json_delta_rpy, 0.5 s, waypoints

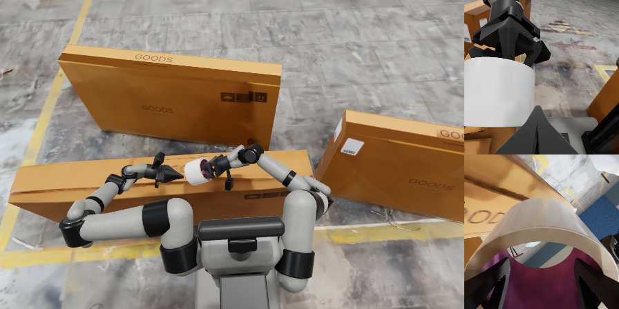R 379 118 890, 1 86 -50, -68 37 63, 57. L 336 199 934, -12 -96 -26, -99 8 14, 0. Camera -169 24 1924, 51 -3 -86, -6 -100 -1

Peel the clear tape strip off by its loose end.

{"right": {"position": {"x": 0.0, "y": -0.2, "z": -0.9}, "rotation": {"roll": -0.2, "pitch": -0.1, "yaw": 0.1}, "grip": 1.00}, "left": {"position": {"x": -2.9, "y": -2.0, "z": 1.5}, "rotation": {"roll": 0.1, "pitch": 0.2, "yaw": -0.5}}}
